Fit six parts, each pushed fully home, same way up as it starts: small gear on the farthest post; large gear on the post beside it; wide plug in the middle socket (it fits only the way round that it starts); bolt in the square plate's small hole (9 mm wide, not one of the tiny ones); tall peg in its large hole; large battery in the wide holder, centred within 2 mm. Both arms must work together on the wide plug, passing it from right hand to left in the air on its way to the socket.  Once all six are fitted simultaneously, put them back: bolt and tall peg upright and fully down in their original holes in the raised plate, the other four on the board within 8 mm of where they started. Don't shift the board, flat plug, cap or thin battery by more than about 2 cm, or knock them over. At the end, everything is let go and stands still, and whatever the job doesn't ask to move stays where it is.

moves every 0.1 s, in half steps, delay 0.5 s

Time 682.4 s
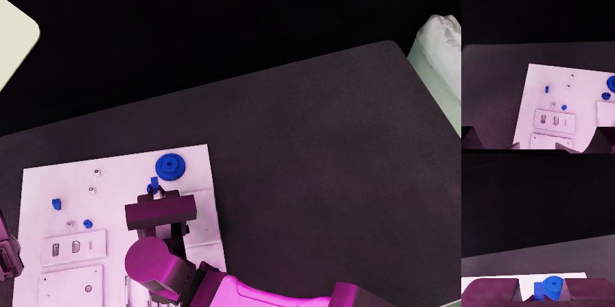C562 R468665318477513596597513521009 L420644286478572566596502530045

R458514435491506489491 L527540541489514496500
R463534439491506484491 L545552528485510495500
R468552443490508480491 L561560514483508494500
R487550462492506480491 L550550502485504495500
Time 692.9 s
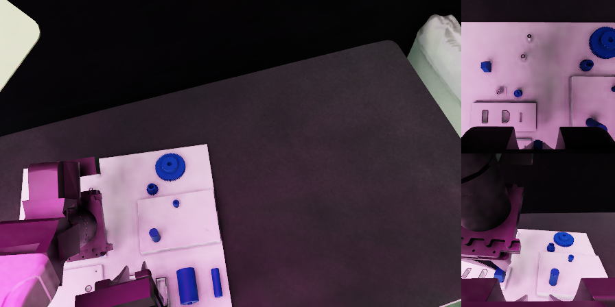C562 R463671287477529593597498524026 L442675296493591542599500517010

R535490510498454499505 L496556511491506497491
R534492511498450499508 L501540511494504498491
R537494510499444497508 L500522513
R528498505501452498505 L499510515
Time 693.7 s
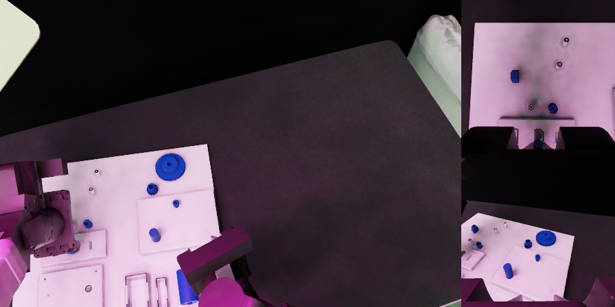C562 R489668295452536580586500551042 L428683299492591540599501517010

R536506493500442494508 L499506502
R533512490497448495505
R537514489496450492507
R528516480496448494507
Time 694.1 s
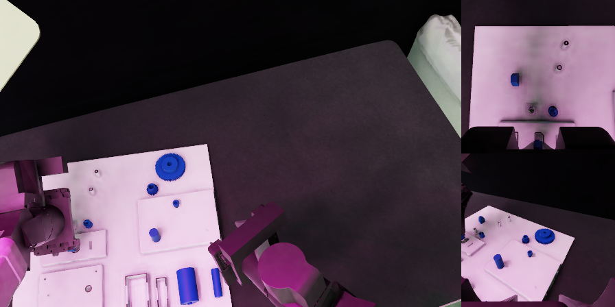C562 R500667300440537571576500565052 L428683300492591541599501516010

R529514482496450494505
R521504488497460497500
R508498488499462497506
R506500489498464499506
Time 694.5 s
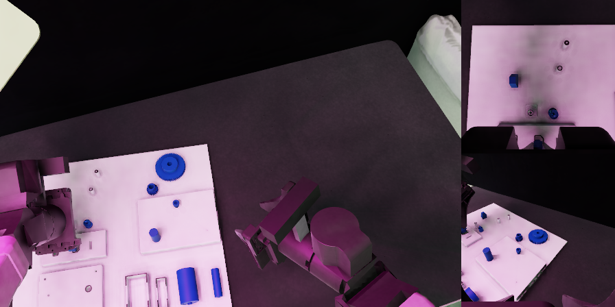C562 R508666305431537563567499574060 L428685300493591541599501516010

R511504493498470499505
R511506493496474499500
R507504492496476499500
R506500494498478499500
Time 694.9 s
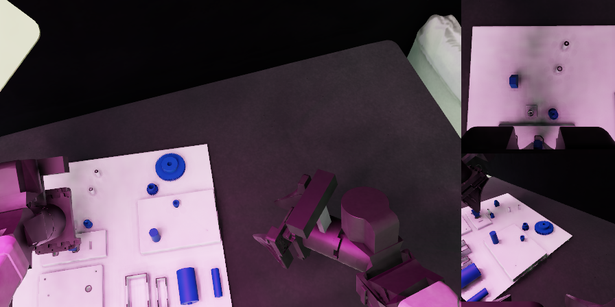C562 R515668305423540550554500584068 L428684301493591541599501516010

R509500497498480499500
R509502497497482501500
R503502497497484501500
R497502495497488501500
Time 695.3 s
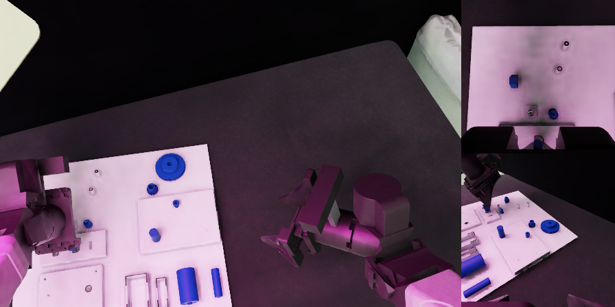C562 R518668305418540541544499590073 L428684301493591541599501516010

R494500494497490501500
R492498497499492502500
R494496500499492502500
R494496500499492502500
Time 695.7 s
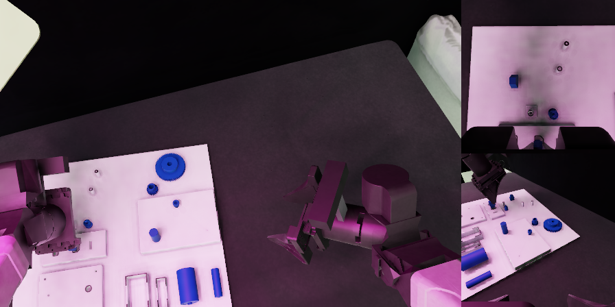C562 R520668305416541536539499592073 L428684301493591541599501516010

R494496500499494502500
hold
hold
hold
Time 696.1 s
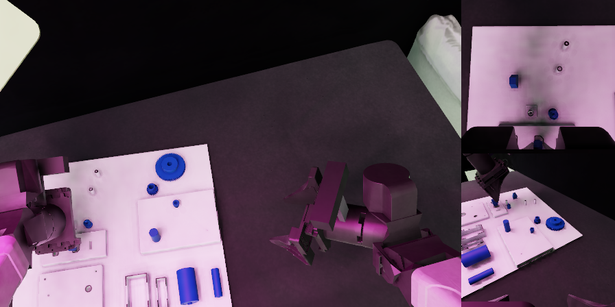C562 R521669305415542533536500593073 L428684301493591541599501516010

hold
hold
hold
L503502499
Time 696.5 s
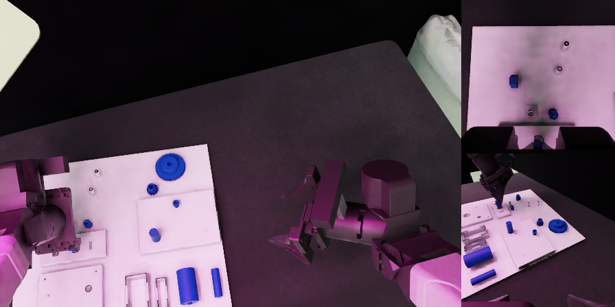C562 R520668304414541530533500594073 L428684301493591541599501516010

L503502499501500498491
hold
hold
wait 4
L502506501498498499491
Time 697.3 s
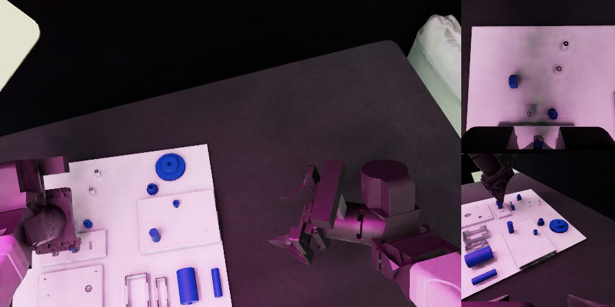C562 R519668304414541530533501594073 L428684301493591541599500516010

L503510499
L501514498
L498518499496498499491
L499520497
L501520496494498498491
L501514498
L501508498
L501506498
L500504500
L500506500
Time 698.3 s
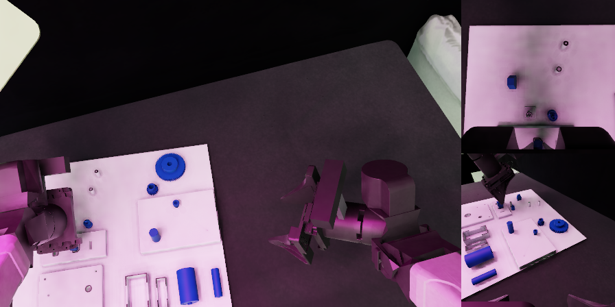C562 R519668304414541530533501594073 L428685301493591541599500516010

L500504500
hold
hold
hold
hold
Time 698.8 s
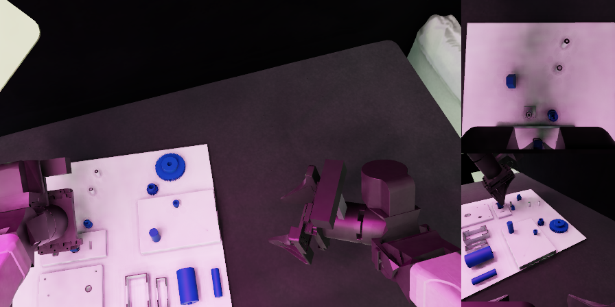C562 R519668304414541530533501594073 L428686301494591540599500516010

L500500500
L500504500
L499508502497502501491
L499512502
L497514501
L498510499
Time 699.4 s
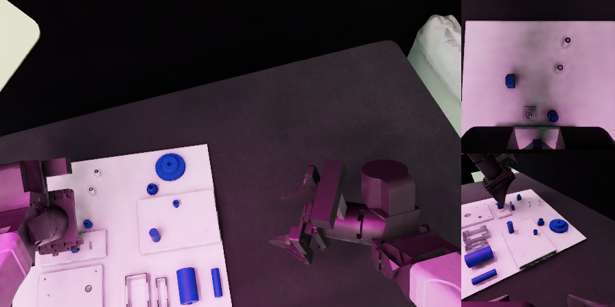C562 R519668304414541530533501594073 L428687301494592540599500516010

L498510499
L498510499
L498510499
L498510499
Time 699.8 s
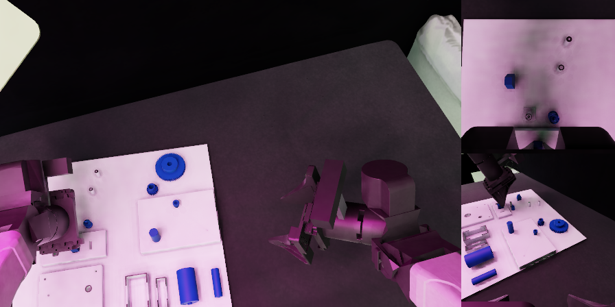C562 R519668304414541530533501594073 L428688301494592539599500516010

L500510500
L500510500
L498510499
L498510499
L498510499
L500502500
L500496500
L500496500500500500517
L500496500502500501517
L499494502502500501516
L500488500
L499468502506500502500
L499452504510500501500
L497434508516500503500
L499418510520500504500
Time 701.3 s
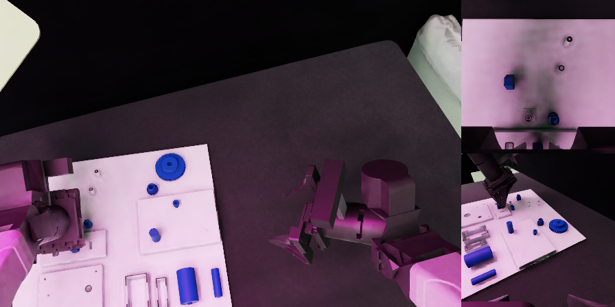C562 R519668304414541530533500594073 L428689301494592539599500516028

L499410510521500505500
L499410510521500505500
L521422526522504503500
L543432542524508504500
L542442537520508503500
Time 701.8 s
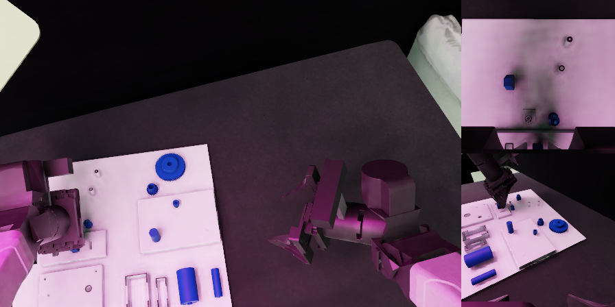C562 R519668304414541530533500594073 L428688301494592540599500516026

L552444551523510501507
L554446560525508500507
L560448573527508501505
L541454560523504499500
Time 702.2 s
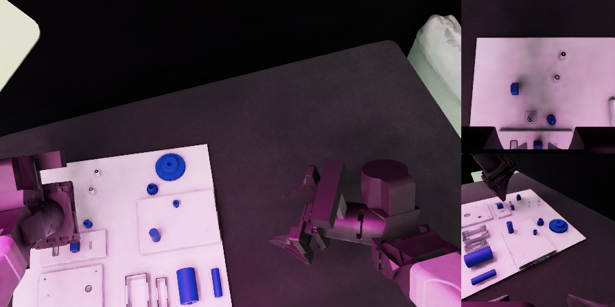C562 R519668304414541530533500594073 L428682304493588546599500515026

L549464561519506500500
L552470560517506499500
L561470569522508499500
L543468554519504500500
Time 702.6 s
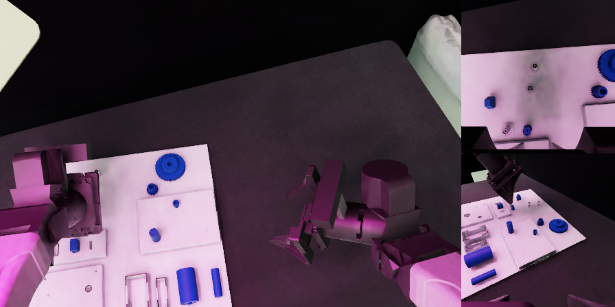C562 R519668304414541530533500594073 L437680309496585552600500508033

L549464554519506500508
L551460561520506498508
L560460573523508499505
L544464557520504498500
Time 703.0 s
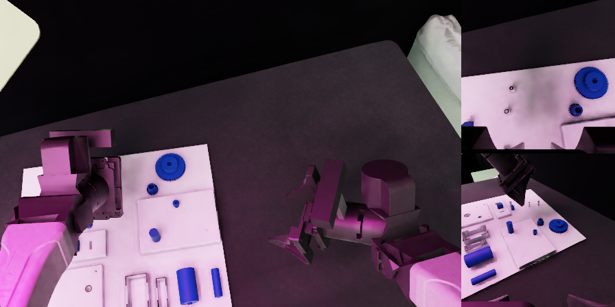C562 R520668304414541530533500594073 L446679318499581558600499502033

L548466552517504499504
L544466551517504499500
L545464555517504499500
L540466549517504499500
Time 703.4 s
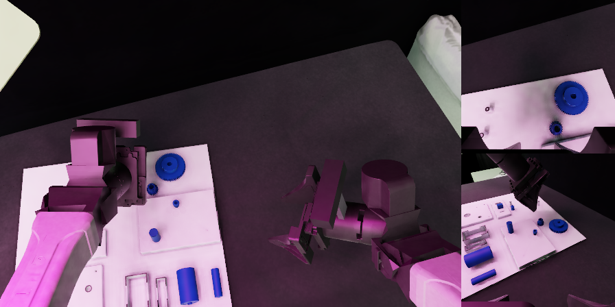C562 R520668304414541530533500594073 L455679325503578563600499496042

L535466541515504499500
L522474528511502499500
L510480520507500498500
L505484516
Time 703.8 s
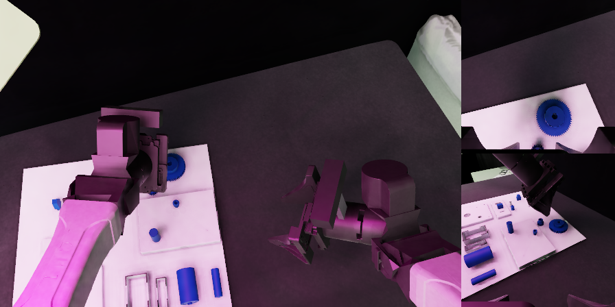C562 R519668304414541530533500594073 L463679333506574567600500491045

L506486515504498499500
L506486513
L506484513504498499500
L508482513
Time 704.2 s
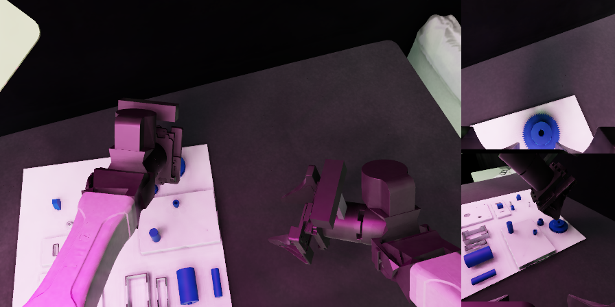C562 R520668304414541530533500594073 L468680337509571570599500488045

L506478513
L506474513
L504468514
L504466514506498500500
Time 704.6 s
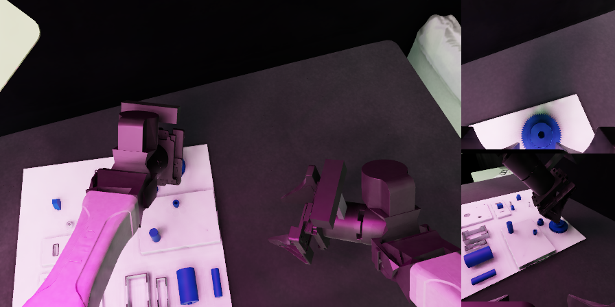C562 R520668304414541530533500594073 L468683338509572569599500487045

L504466514506498500500
L503468511
L503474505
L501486498
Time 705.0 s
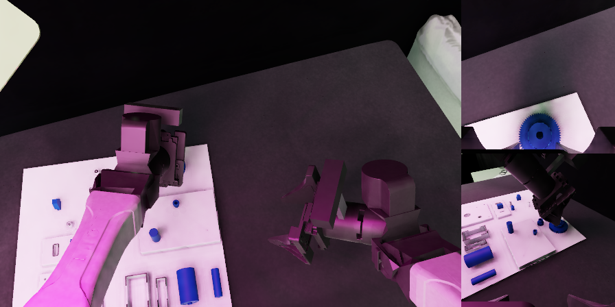C562 R520668304414541530533500594073 L469685338509573568599500487045

L499490496
L499492496
L499490497
L500490500
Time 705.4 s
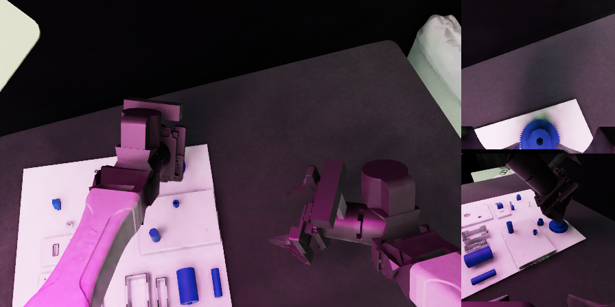C562 R520668304414541530533500594073 L469682340509571570599501487045

L500488500
L500490500
L500490500
L500490500
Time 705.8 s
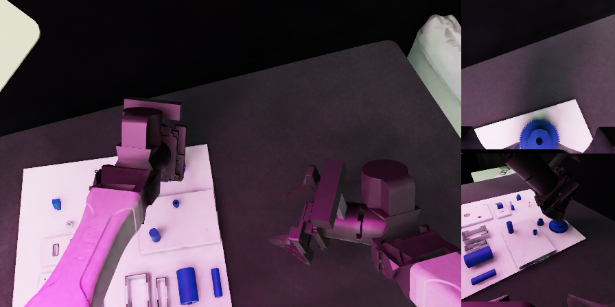C562 R520668304414541530533500594073 L469682340508571570599501488045

L500490500
L500492500
L500492500
L500492500
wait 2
L500506500
L500506500
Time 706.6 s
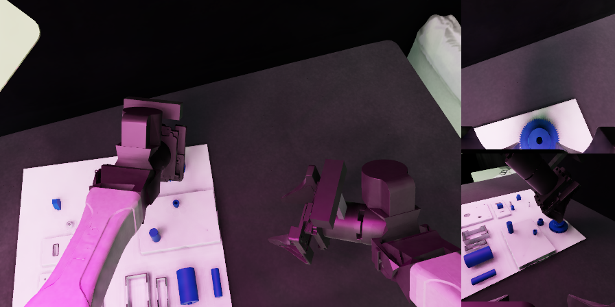C562 R520668304414541530533500594073 L469682339508571570599501488045

L500506500
L501516503
L503526505
L503526505
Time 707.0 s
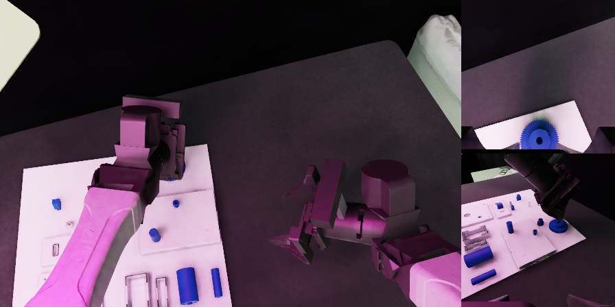C562 R520668304414541530533500594073 L469680340508571570599501488045

L503532505498500499500
L503540505
L504546506
L503548505
L503554503494502498500
L505562504492502497500
L505568504492502499500
L503568503492502499500
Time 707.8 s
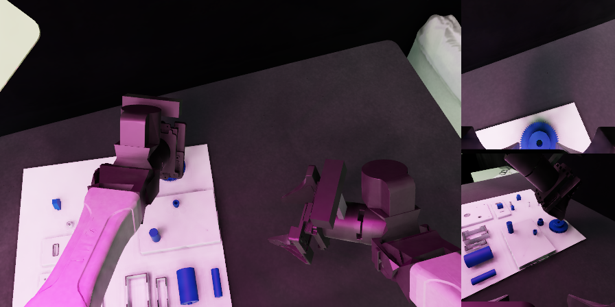C562 R520668304414541530533500594073 L469680340508570571599500488045

L502558501492502499500
L504548501
L503542503
L503542503
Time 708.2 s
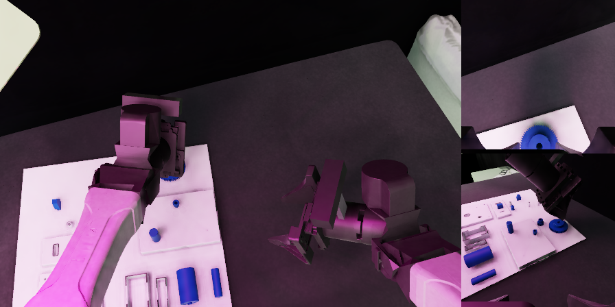C562 R520668304414541530533500594073 L469680341508569572599500488045

L501542503
L502536501
L502520501
L501502503
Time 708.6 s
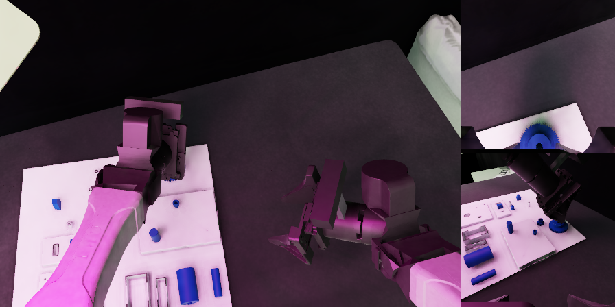C562 R520668304414541530533500594073 L469683341508570571599500488045

L501496504
L499496504
L501498503
hold
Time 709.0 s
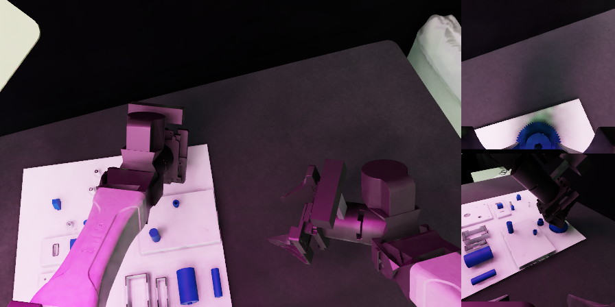C562 R520668304414541530533500594073 L469688341509572569599500488045

L499498502502500501460
L497498501502498501460
L499498502500498500468
L499502497500500500471
L499502497500498500471
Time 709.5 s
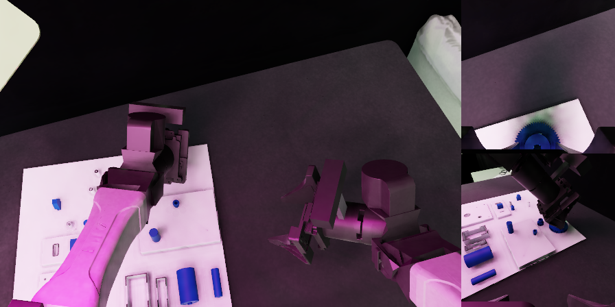C562 R520668304414541530533500594073 L470689341509572569599499487045

L499502497500498500471
L501486498502500501490
L498472499504500499490
L497444501509500499490
